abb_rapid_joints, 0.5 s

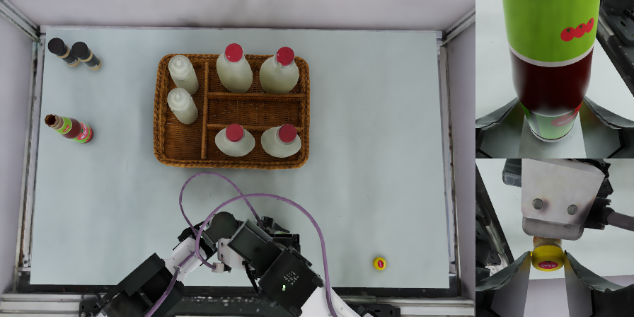R joints 52 97 97 -89 1 -39, 193 -105 192, 3 1 -100, 100 0 3, 33. L joints -48 123 46 63 55 9, 191 -114 47, -24 -96 -12, -97 24 3, 54. Camera 302 1 1008, 11 0 -99, 1 -100 0
T_ROB_R: MoveAbsJ [51.6,97.0,96.6,-88.6,0.5,-39.0], vmax, fine, tool0;
T_ROB_R: g_MoveTo 32.6;
T_ROB_L: MoveAbsJ [-48.1,122.5,45.7,63.4,55.4,8.7], vmax, fine, tool0;
T_ROB_L: g_MoveTo 53.5;

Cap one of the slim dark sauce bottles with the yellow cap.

T_ROB_R: MoveAbsJ [43.6,100.7,99.5,-90.1,-0.6,14.4], vmax, fine, tool0;
T_ROB_R: g_MoveTo 28.8;
T_ROB_L: MoveAbsJ [-48.3,122.5,45.7,63.4,55.5,9.3], vmax, fine, tool0;
T_ROB_L: g_MoveTo 35.6;
